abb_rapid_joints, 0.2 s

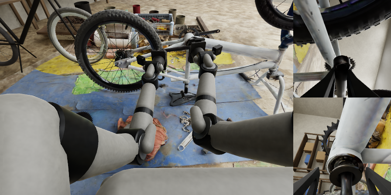R joints -17 -25 25 -81 58 19 3, 771 -176 445, 100 1 0, 0 -13 -99, 65. L joints -10 -22 -5 -76 82 7 3, 744 -21 423, 96 -28 4, 0 12 99, 16. Torso joints 49. Base. Camera 63 58 786, 70 1 -72, 0 -100 -1
T_ROB_R: MoveAbsJ [-16.6,-25.4,24.9,-81.0,57.7,19.0,2.9], vmax, fine, tool0;
T_ROB_R: g_MoveTo 65.1;
T_ROB_L: MoveAbsJ [-10.1,-21.5,-4.7,-76.1,81.6,6.5,2.5], vmax, fine, tool0;
T_ROB_L: g_MoveTo 15.8;
Set_torso [49.0];
Set_base [0.0,0.0,0.0];

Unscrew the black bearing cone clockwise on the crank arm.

T_ROB_R: MoveAbsJ [-16.4,-25.2,24.9,-80.7,57.6,18.8,2.4], vmax, fine, tool0;
T_ROB_R: g_MoveTo 35.8;
T_ROB_L: g_MoveTo 9.3;
